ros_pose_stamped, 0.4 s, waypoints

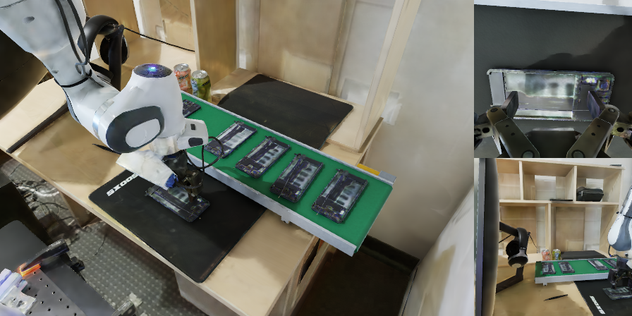R 464 -13 23, 2 0 -100, 3 -100 0, 88. Camera 102 -468 646, 60 44 -67, 59 -81 -1
pose: {position: {x: 0.4635, y: -0.0131, z: 0.0234}, orientation: {x: 1.000, y: 0.014, z: 0.008, w: 0.000}}
gripper: {position: 0.0883}

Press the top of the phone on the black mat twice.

pose: {position: {x: 0.4597, y: -0.0112, z: 0.0265}, orientation: {x: 1.000, y: -0.009, z: -0.001, w: -0.002}}
gripper: {position: 0.0884}
